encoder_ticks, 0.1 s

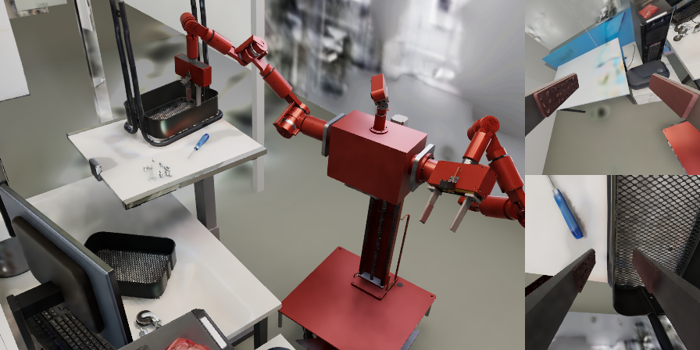R joints 66 54 -63 -25 118 126 -30, 315 -692 517, 0 -8 -100, -2 -100 8, 49. L joints -47 48 138 105 82 129 -35, 473 398 560, 78 0 -62, -31 -87 -39, 94. Torso joints 587. Base. Head -61 23. Camera 1534 677 1391, -64 -53 -56, -64 77 0
2797,2664,1333,1761,3387,3480,1706,49,1510,2598,3616,3244,2976,3510,1645,94,587,0,0,2048,1354,2309

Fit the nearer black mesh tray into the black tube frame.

2809,2672,1332,1776,3386,3492,1697,50,1510,2598,3616,3244,2976,3510,1645,94,587,0,0,2048,1354,2309
